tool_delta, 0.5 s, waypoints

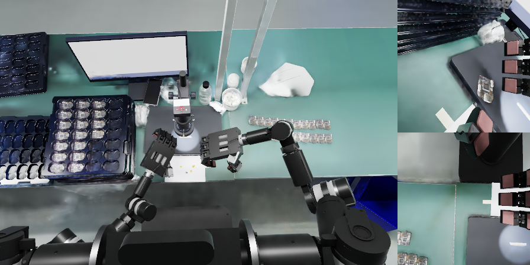R 126 1249 313, -27 54 -79, -47 65 60, 71, tips -29 89 164, -14 164 189, -20 188 165, -18 207 137. L -159 1402 406, 68 69 25, 32 4 -95, 72, tips -23 -97 160, -13 -169 179, -18 -195 156, -18 -213 127. Camera 1466, 1 94 34, 100 -1 0

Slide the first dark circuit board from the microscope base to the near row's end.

R499501500500500500499t500500500i500500500m500500500r500500500 L513526463500500500499m501499500r501499500
